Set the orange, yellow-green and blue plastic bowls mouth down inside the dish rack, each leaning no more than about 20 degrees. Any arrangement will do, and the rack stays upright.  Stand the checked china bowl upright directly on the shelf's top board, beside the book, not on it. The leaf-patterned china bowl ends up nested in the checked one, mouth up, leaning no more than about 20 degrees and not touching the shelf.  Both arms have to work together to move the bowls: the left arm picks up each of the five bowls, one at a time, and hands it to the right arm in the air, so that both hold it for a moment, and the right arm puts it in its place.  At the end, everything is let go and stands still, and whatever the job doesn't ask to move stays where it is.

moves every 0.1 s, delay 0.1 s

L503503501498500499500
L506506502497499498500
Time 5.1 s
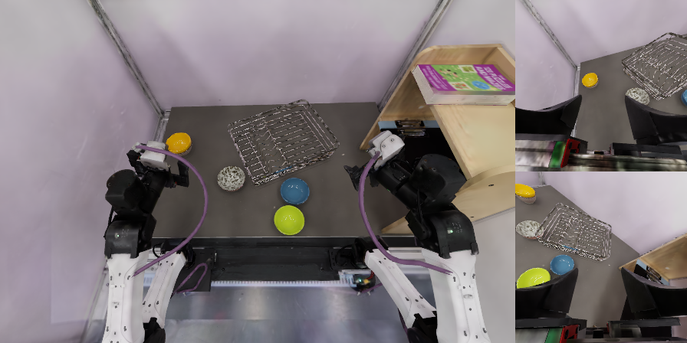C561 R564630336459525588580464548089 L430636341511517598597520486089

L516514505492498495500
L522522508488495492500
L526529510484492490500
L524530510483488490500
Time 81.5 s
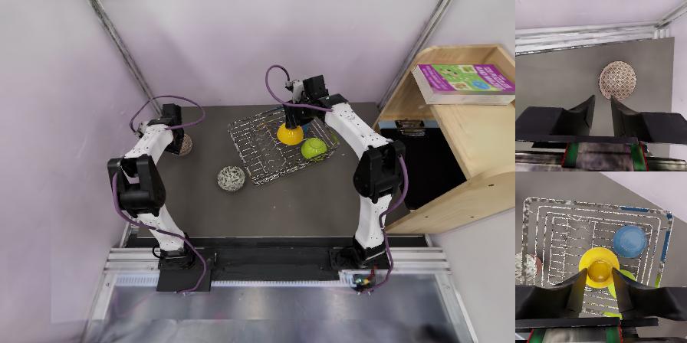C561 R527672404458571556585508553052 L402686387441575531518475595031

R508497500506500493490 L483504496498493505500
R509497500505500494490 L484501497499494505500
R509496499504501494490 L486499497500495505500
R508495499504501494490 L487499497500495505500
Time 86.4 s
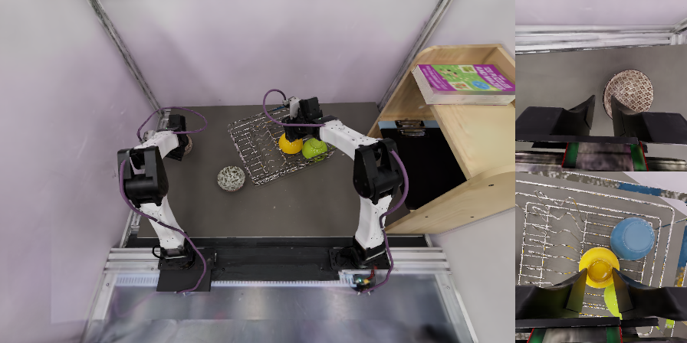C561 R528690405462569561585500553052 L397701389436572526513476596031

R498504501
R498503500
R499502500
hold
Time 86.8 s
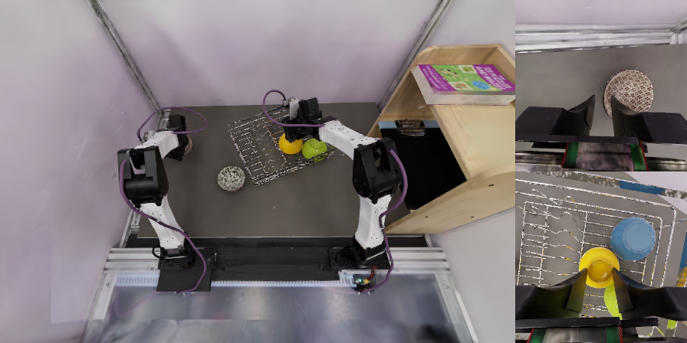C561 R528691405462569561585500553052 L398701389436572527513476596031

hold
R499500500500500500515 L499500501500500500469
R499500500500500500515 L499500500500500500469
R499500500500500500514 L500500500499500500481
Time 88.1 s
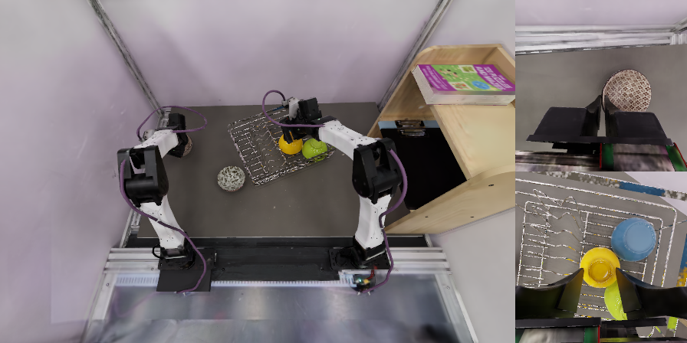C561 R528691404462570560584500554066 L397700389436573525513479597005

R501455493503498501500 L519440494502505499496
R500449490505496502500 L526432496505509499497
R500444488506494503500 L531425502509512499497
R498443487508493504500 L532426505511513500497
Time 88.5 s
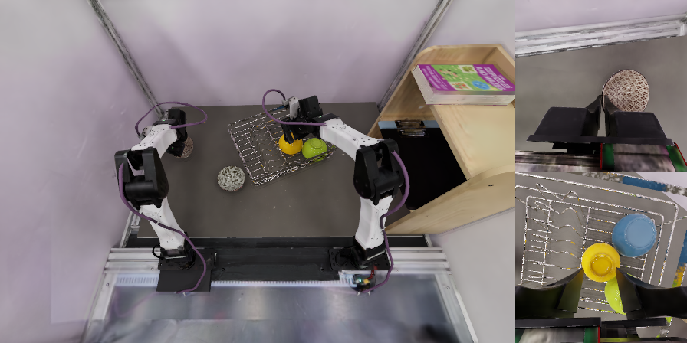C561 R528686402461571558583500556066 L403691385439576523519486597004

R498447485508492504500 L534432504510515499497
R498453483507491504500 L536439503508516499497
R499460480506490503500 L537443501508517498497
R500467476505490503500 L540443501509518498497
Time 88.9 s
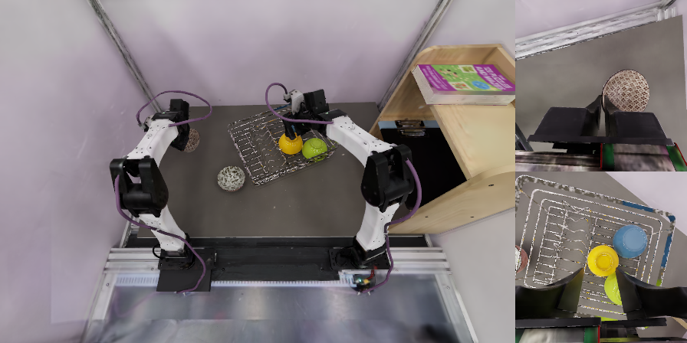C561 R527675399454566560579498562066 L413679384445577532533486593004

R500471474505489502500 L542443501510519497497
R501473475505490502500 L539444502511518497497
R500471476506490503500 L541445502511519497497
R500470475506489503500 L542447501511520497497
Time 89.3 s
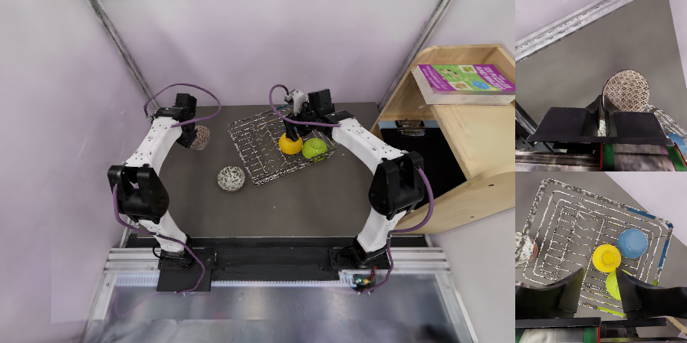C561 R527670393448563558573497568066 L424671382453579540549485586004

R500472477505490503500 L538451501511518497497
R500471477506490503500 L541452501512520496497
R500472475506489503500 L543452501512521495497
R501477476505491503500 L539454502512518495497
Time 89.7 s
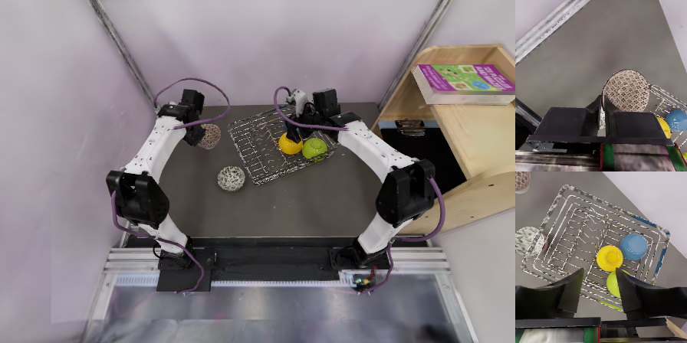C561 R526664388442559555566495575066 L434666380463580547564485575004

R501475475506490503500 L543454503513519494497
R501475474506489504500 L546455502513521494497
R501478477505491503500 L540458502513518494497
R501476475506490503500 L545459503513520493497
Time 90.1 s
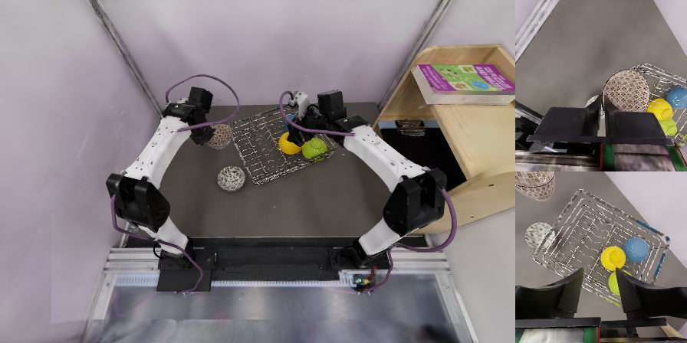C561 R525660382435555552559493580066 L446663379474581553577484562004

R500476474506490503500 L548460503514520493497
R502480476505491503500 L543461505514518493497
R501479475505490503470 L548462506514520492497
R501480474505489503470 L551462508515520491497
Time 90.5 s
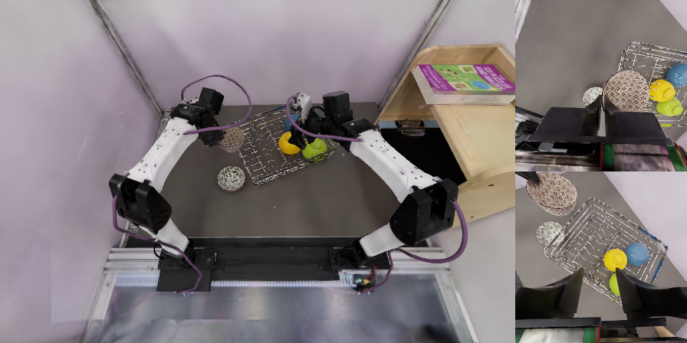C561 R525655377430551550553490584057 L457662376485582555587484548004

R501483475504491503479 L547462510515518490497
R502483473504490503500 L553465510515520490497
R501482472505490503500 L555468511514521490497
R501484475504491503500 L551470512514519490497
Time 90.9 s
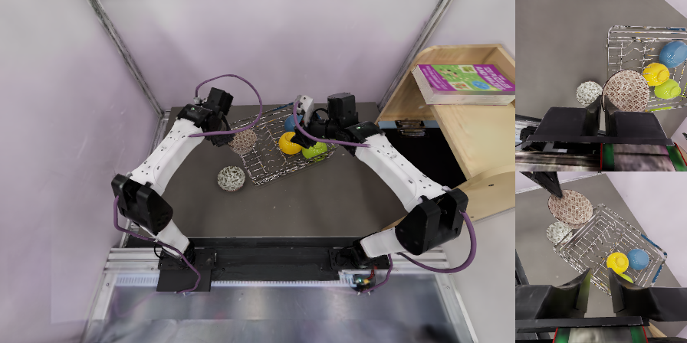C561 R524651371425547545545487588036 L467660375497581558593481531004

R501484473504490503500 L556473512513520490497
R501484473504490503500 L558475512512521489497
R501487474504490503500 L555474512512519489497
R500487473504490503500 L558473511512520488497
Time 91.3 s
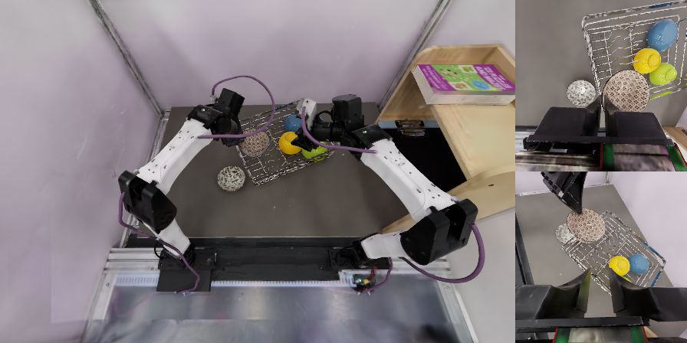C561 R523647366420544541538484591036 L479662375509581557597479514004

R500488474504490503500 L557471510513520488497
R500490475503491503500 L557470510513519488497
R501492480502493502500 L546469510512515488497
R501494482501494502500 L542469509512513488497
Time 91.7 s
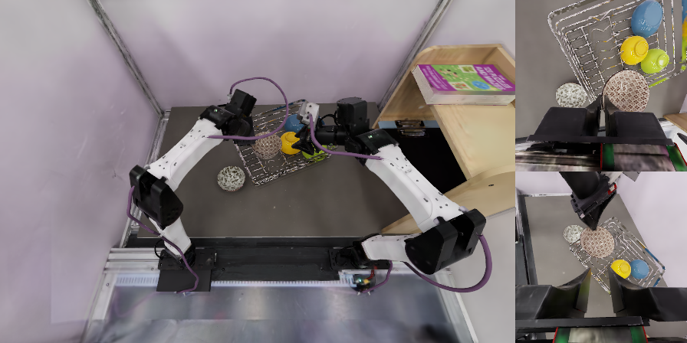C561 R523645361416540536531481593036 L491663374520581555597477498004

R501495484501494502500 L537468509512511488497
R501496484501494502500 L537468509512510488497
R502495484501495502500 L538467509511510488497
R502494485501496501500 L536468509511509488497
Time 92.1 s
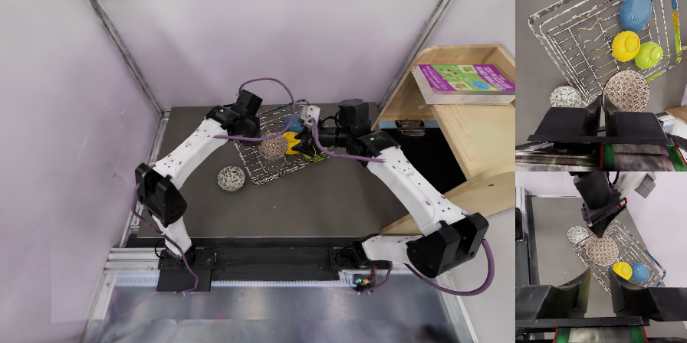C561 R522644359414539533527479594036 L495663374526580554597476490004

R502495487501496501500 L532468509511508488497
R502496487500497501500 L529468507510508488497
R502496487500496501500 L530468507510508488497
R502497487500497501500 L531467507510508488497
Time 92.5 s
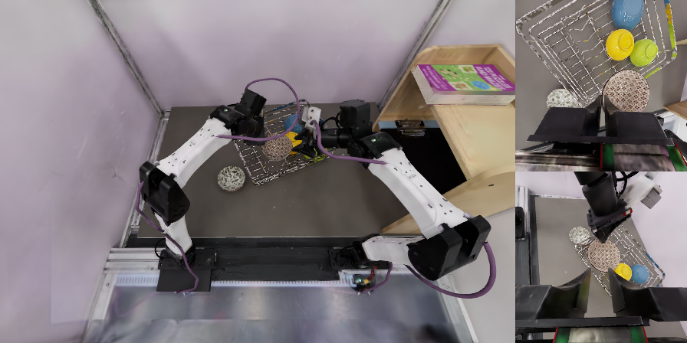C561 R522644357413538532525478594036 L498663374529580553596475486004

R502496487500497501500 L530468507510507488497
R502497489 L527468507510505489497
R502497490 L524467507510504489497
R502498490 L522467508510503489497
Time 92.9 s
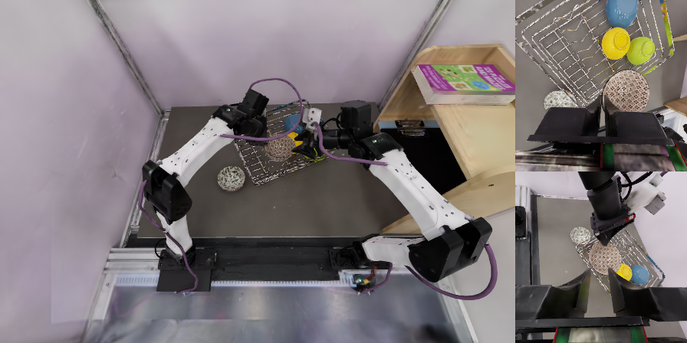C561 R522643357413538531524477594036 L501663374531580552595474483004

R502498491 L520467507510503489497
R502498492 L520468507510503489497
R501498495 L520468507510503489497
R501500498 L518469507510503489497
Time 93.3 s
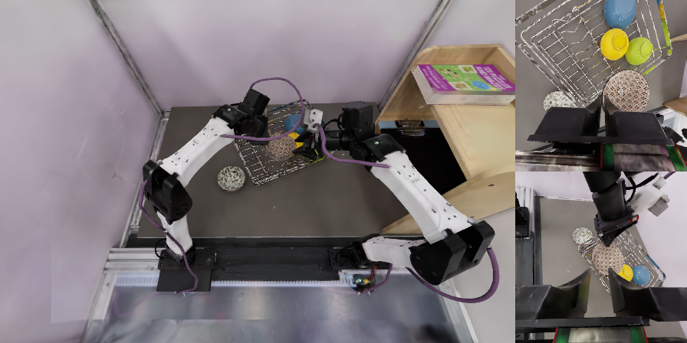C561 R522642354412537530523478595036 L502662374533579552595473481004

L514472507508502491497
L508477506507501493497
L503481503505500495497
L501487501503500497497
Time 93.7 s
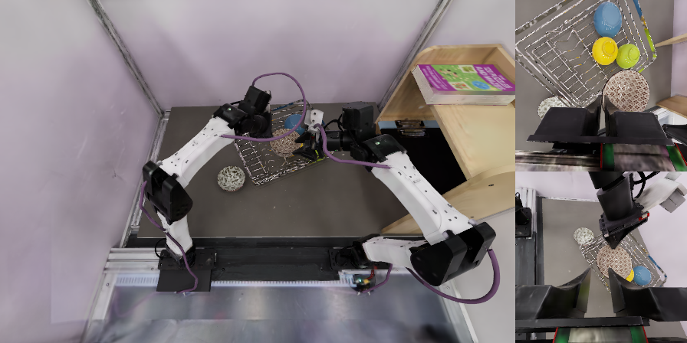C561 R522643354412537529523478595036 L506657376539573556592468477004

L499493499
hold
L498503500
L499504500
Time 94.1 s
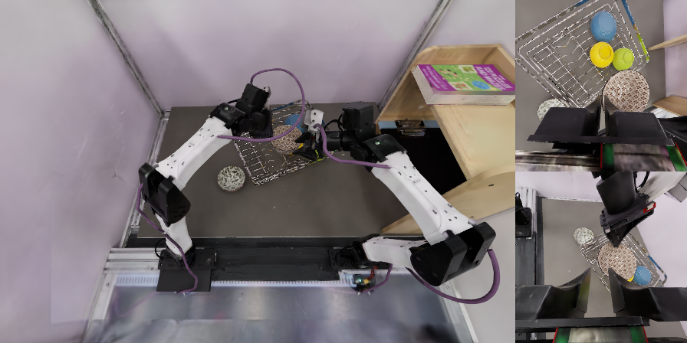C561 R522643354412537529523478595036 L506654376541571557591467476004

L499504500
L499504500
L499504500
L499504500
L499503500
L499503500
L499503500
L499503500
L499503500
L499503500
L500503500
L500502500
R496502501 L500502500
R492504502501500501500 L500502501
R483508505 L500502501
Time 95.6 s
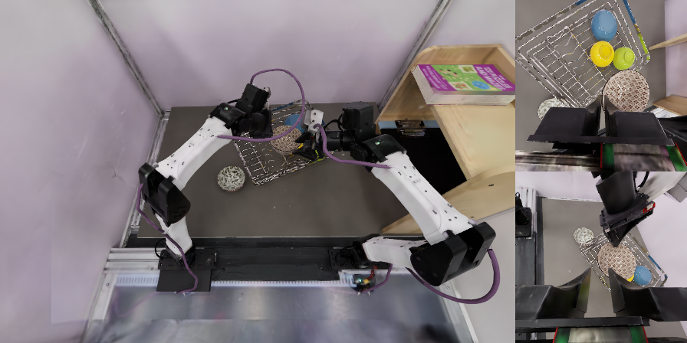C561 R522643354412537529523478595036 L506655376540572557592467477004

R475510507503500502500 L500502501
R478506507502501502500 L501502500
R481507510503503502500 L501502500
R485505512503504502500 L501502500
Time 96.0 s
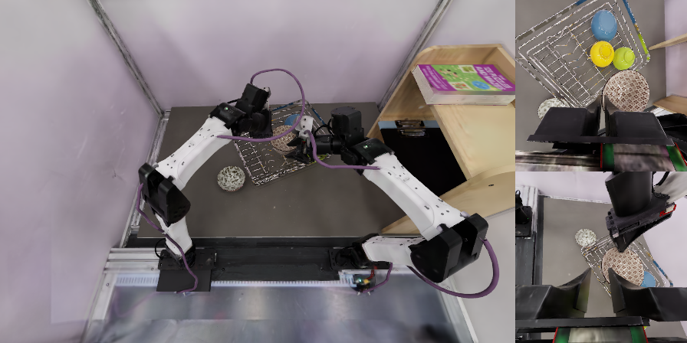C561 R516647354411536527520477595036 L506654376540572557592467477004

R485506511503503502500 L500502501
R487506509501503502500 L500502501
R491505509501503502500
R493504508501503502500
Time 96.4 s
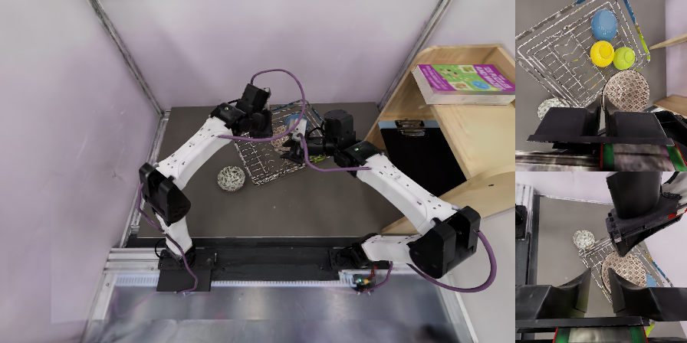C561 R512651356411535528520476595036 L506655376540572557592467477004

R494504508501503501500
R494506507
R495504505
R496504505
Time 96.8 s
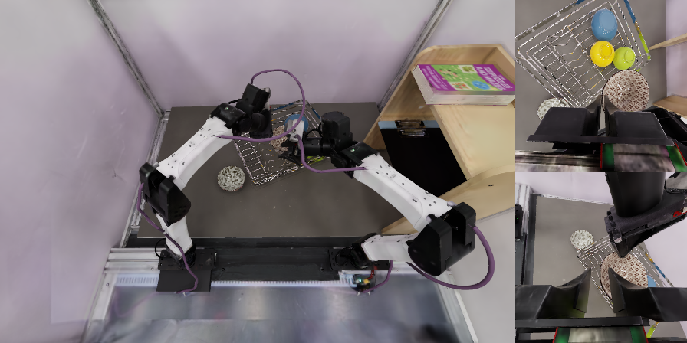C561 R511653357411535529521475594036 L506655376540572557592467477004

R496504505
R496503504
R497502504
R497499503
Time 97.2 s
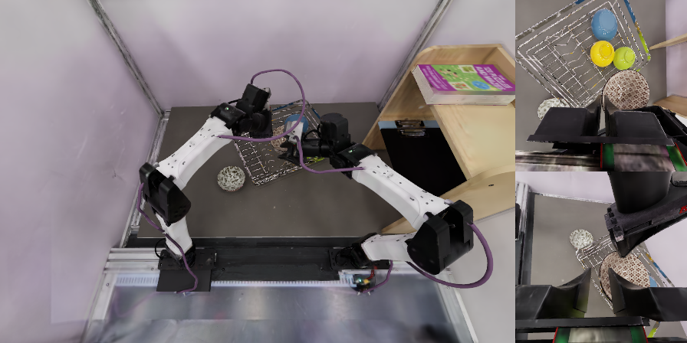C561 R511654358411535529521474594036 L506655376540572557592467477004

R497498503
R497498503
R497498502
R498499502
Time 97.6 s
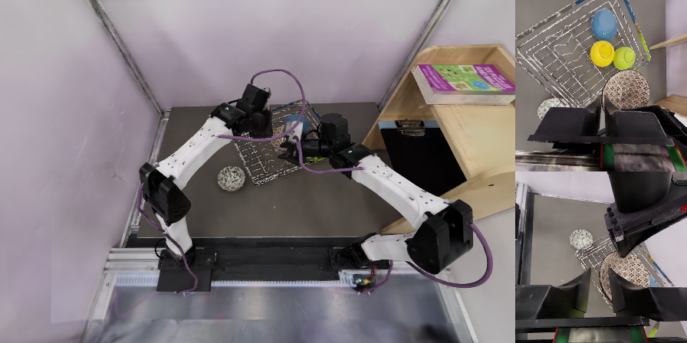C561 R511654358411535530522475594036 L506655376540572557592467477004

R499498502
R500498502
hold
hold
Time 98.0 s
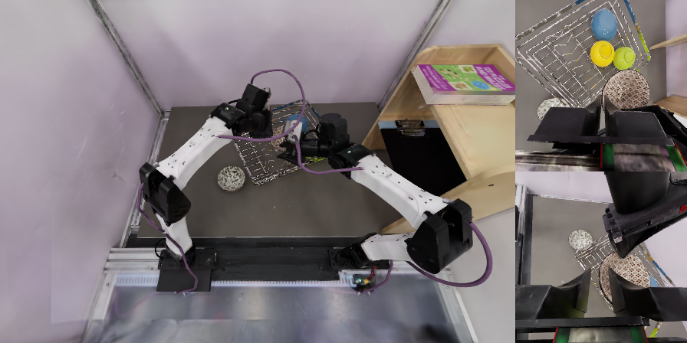C561 R510654358411535531523475594036 L506655376540572557592467477004

hold
hold
R500498500500499501464
R500499500500499501464
R500498500500499501477
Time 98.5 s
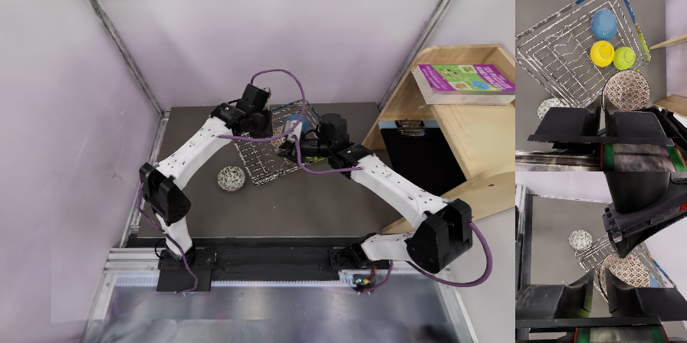C561 R510654358411534531523475594008 L506655376540572557592467477004

R500499500500500500493
R500499500500500500493
R500500500500500500493
R500499500
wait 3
L500500501501499500528
L500500500501500500528
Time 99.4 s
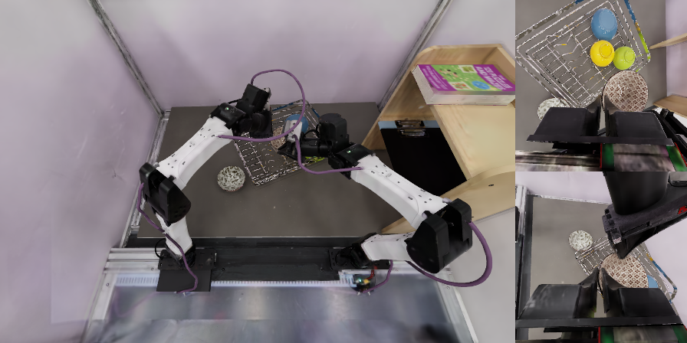C561 R510654358411534531523476594008 L506655376540572557591467477007

L500500500500500500524
R500494501503500501493 L496504497
R499490502505500502493 L495506495498500503500
R499490503505499502493 L496506494498501503500
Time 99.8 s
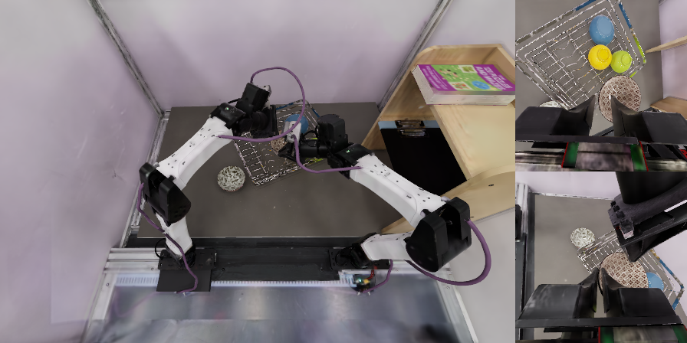C561 R510656357412537529523479595008 L508654377542569559591465477031

R499490503505499502493 L496506494498501503500
R499491502505500502493 L494501496498500503500
R499491501504499502493 L493497497498500502500
R503489500504501501493 L490487499
R508488499503502501493 L489477501
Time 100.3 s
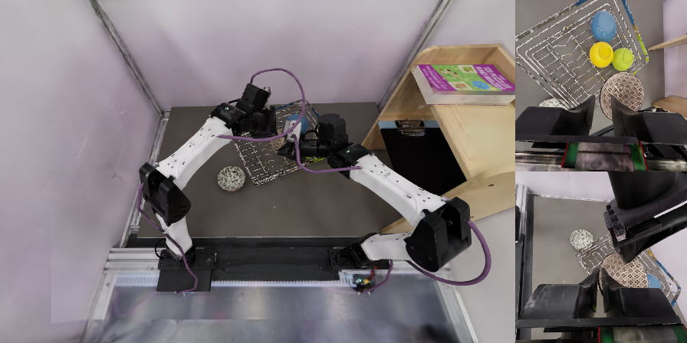C561 R510655358411535530523477595008 L506654376540571557591466477031

R519479497503506500493 L486475503500502501500
R529473497503509500493 L482481503499503502500
R529478498502510499493 L485493501497503503500
R532477499501512499493 L487504499496504503500
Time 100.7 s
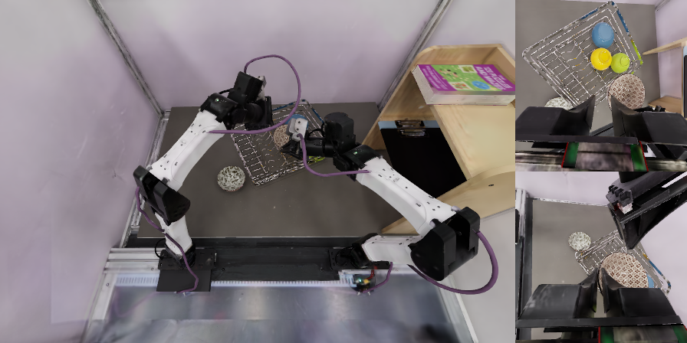C561 R515647357412531536528472592008 L502644377541569560591466477031

R532477499500513498493 L490510498495505503500
R536474499499514498493 L489511499496506503500
R529477500499512498493 L491510500497505502500
R529473499500513499493 L491510500497506502500
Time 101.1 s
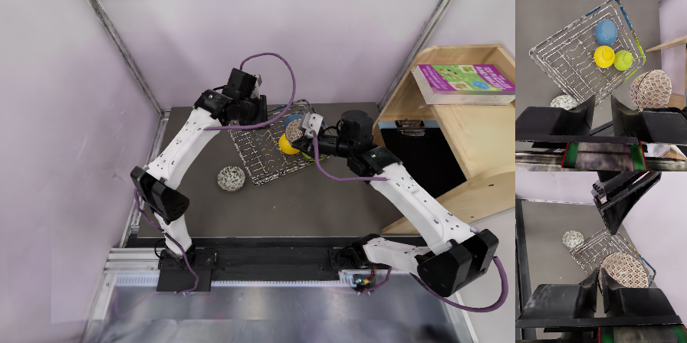C561 R524640357417530546537469587008 L498644377541571557591467475031

R530474498499513499493 L490512499497506502500
R535472498498515499493 L487514498496507502500
R530477499498513499493 L489514497496506502500
R530474498499514500493 L488513496497507502500
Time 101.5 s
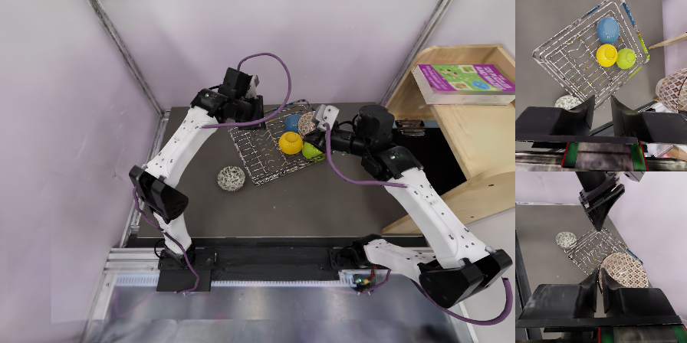C561 R532630356422528556546467582008 L495647378542573554591468473031

R530475496499514500493 L488512495497508502500
R535472497499516500493 L486514494497508501500
R529477498499514499493 L488509495498507501500
R529475497500514500493 L488509495498507500500
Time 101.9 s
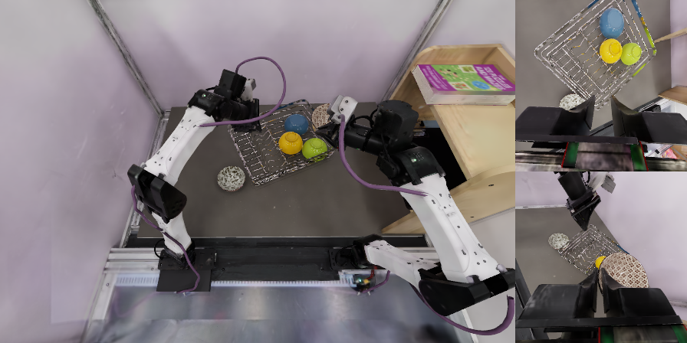C561 R539621355428526565556465575008 L491651378542576550590469470031

R530475496499514500493 L489508496499508500500
R535473497499516500493 L486512495498509500500
R529477498499514500493 L489510496499507500500
R529476496500514500493 L489510496499508500500
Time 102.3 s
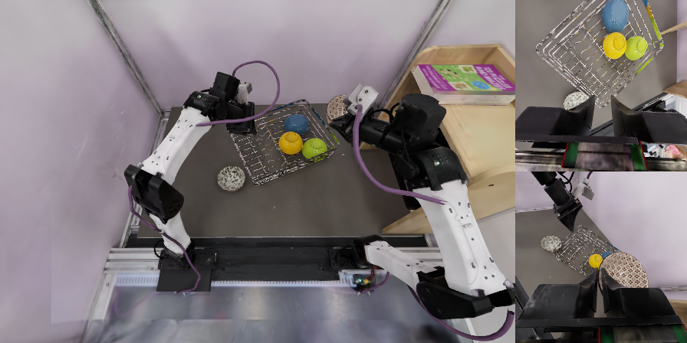C561 R547612354436523573564463567008 L487654378543577546589470467031

R530477495499515500493 L490511496500509499500
R535473496499517501493 L487512496500510499500
R529479498499515501493 L489509497500508499500
R529479498499515501493 L490509498500508499500
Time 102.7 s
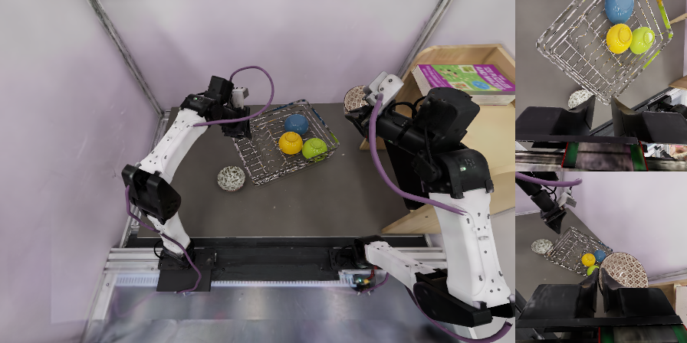C561 R554602352445519581571461558008 L482658377545579542588470463031

R530482498498516501493 L490510497500509499500
R536476498498518501493 L487515496499510499500
R530482501498515501493 L489512497500508499500
R530483502498516501493 L489512497500509499500
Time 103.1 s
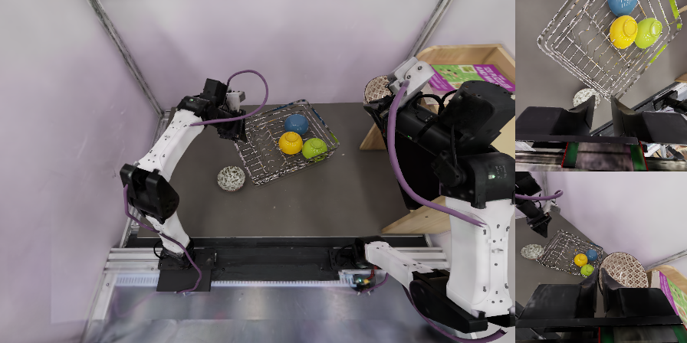C561 R562592349455514588579459546008 L478662377546580539587470460031

R531487501497516501493 L489513496500510498500
R536483501497519502493 L486515495500511498500
R530487502497516501493 L489512495500509498500
R532487500498516502493 L489513495500509498500
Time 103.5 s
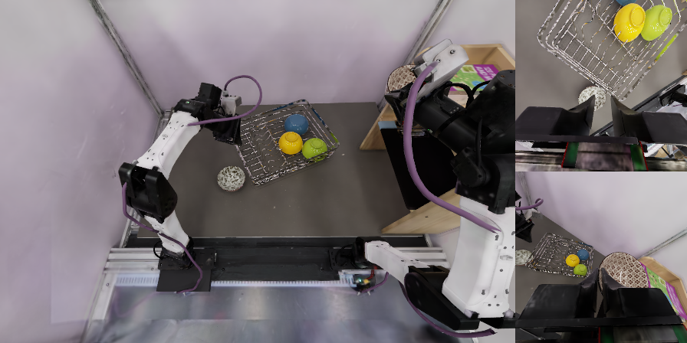C561 R570584348467511594584459534008 L473666376547581535584470455031

R534489500497517502493 L489513495501510498500
R539487501497519503493 L486516494500511498500
R542486500497521504493 L482520494499511499500
R544488499497522505493 L482521493499512498500
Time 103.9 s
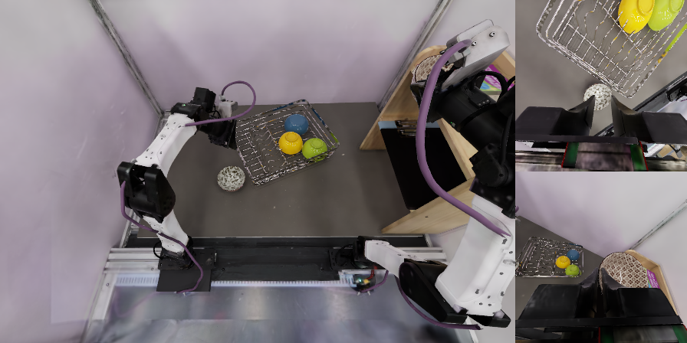C561 R579577346481508598589459520008 L468671376548582532582471450031

R540495500496520505493 L486521492499511498500
R543502500494521506493 L485524491498512498500
R546508500493522508493 L484526492498513498500
R541510501493519507493 L487522493498511498500
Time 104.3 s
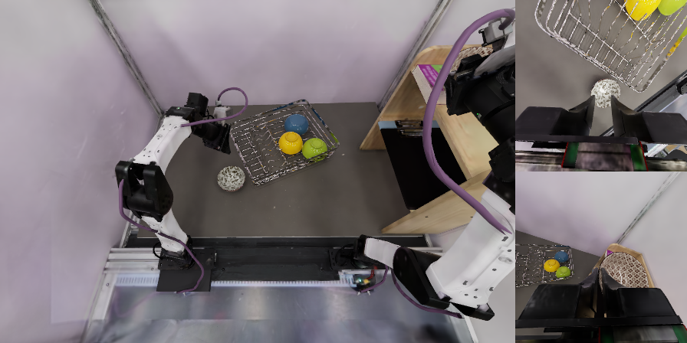C561 R591572344501507600593462502008 L462676374550582528578472444031

R542516502492518509493 L486526492497511498500
R539520502491516509493 L488529491496511498500
R539521501491516509493 L489530490495510497500
R532521503492513509493 L491529490494509497500
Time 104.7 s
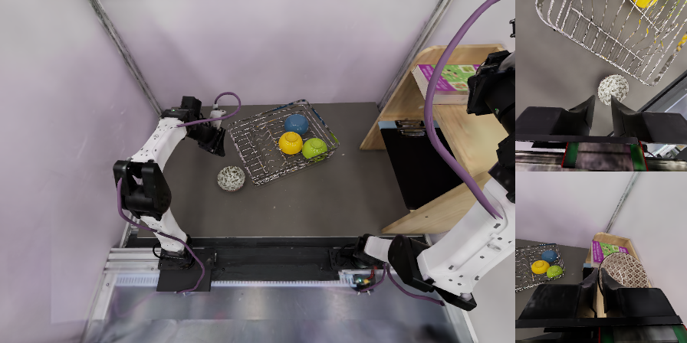C561 R604574343519513597593467486008 L456680374550583525574473438031

R524520503493509509493 L494524490495508497500
R520518503494508508493 L497521491495507497500
R518517503494507507493 L498520490495506497500
R516516504495506506493 L499519490494505497500
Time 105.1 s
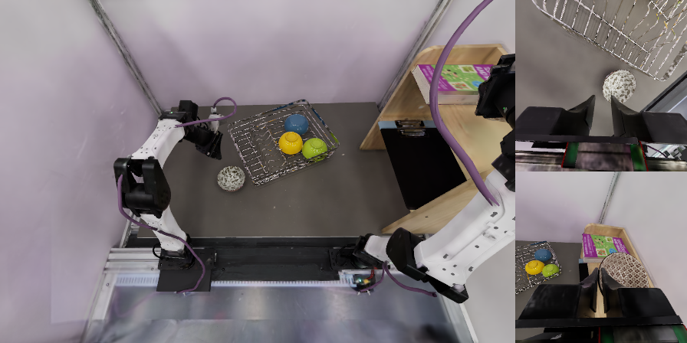C561 R609578342526517595593471480008 L453683374551583523571474435031

R515515504495505506493 L499518490494504496500
R515515504495505506493 L500517490494504496500
R515516505495505506493 L500517490494504496500
R515517506495504506493 L500517490494504496500
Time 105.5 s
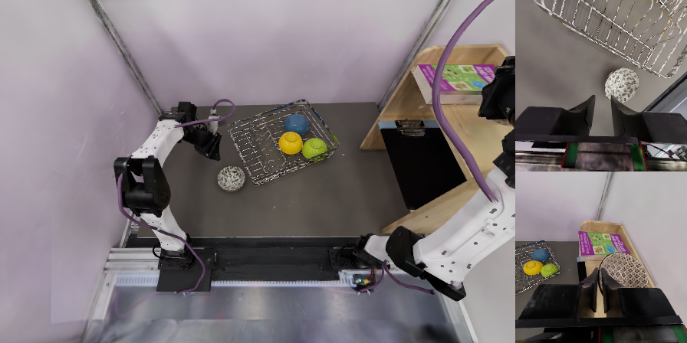C561 R611579341529519594593473476008 L452684374551583522570474433031

R514516505495504506493 L501517490493503496500
R512516506495503505493 L502516489493503496500
R509515507495502505493 L503514489493502496500
R508514507496502505493 L504513489493502496500
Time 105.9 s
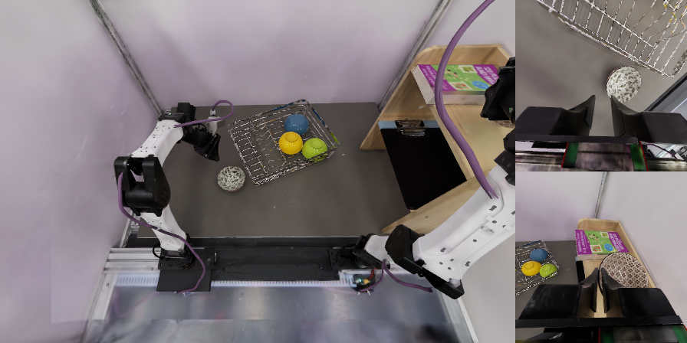C561 R613579341531520593593473474008 L451685374551583521569475433031

R508514507496502505493 L504513489493502496500
R507514507496502505493 L504513489493502496500
R507513506496501504493 L503512490494502497500
R506510504497501503493 L502507492496501498500
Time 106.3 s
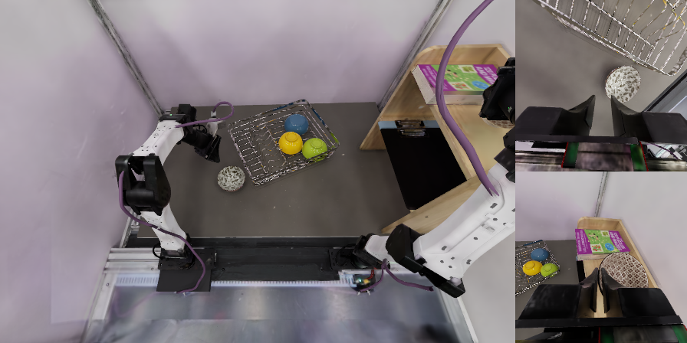C561 R614582343531523592594475475008 L452688372553583517568470433031

R503505501 L502502496
L501499499
R499498498
R499497498
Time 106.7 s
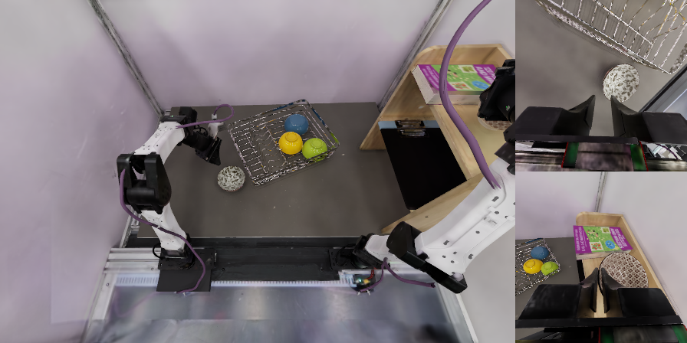C561 R615584343531526592594477474008 L452689371554582515567468433031

R499497498
R499497498
R499497499
R498497499
R498497499
R498497499
R498497499
R498497499
R498497499
R498498499
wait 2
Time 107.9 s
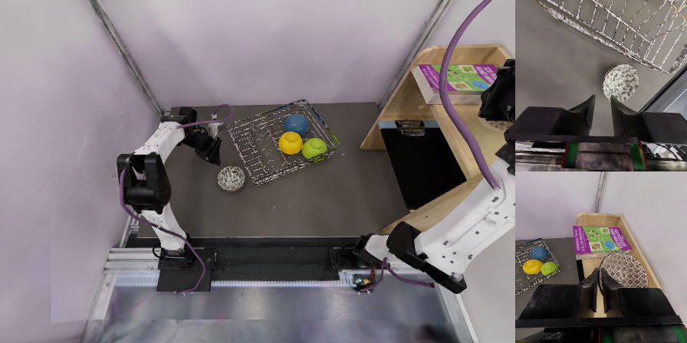C561 R615583343532525592594477474008 L452689371554582515567468433031

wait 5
R501501501
R501501501
R503503501 L501502500
R505505501499500500493 L502505499
R510509501498500499493 L505514499
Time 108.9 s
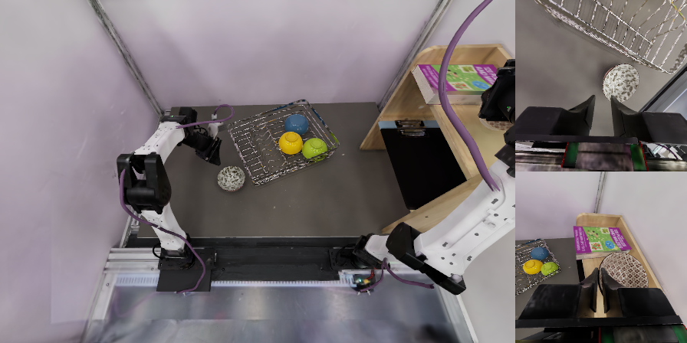C561 R615584342531525592594477474008 L452690370554583515567468433031

R515511500 L507520499
R513507501499500497493 L506516501
R511505501499499496493 L507515503
R508502502500497495493 L508512505
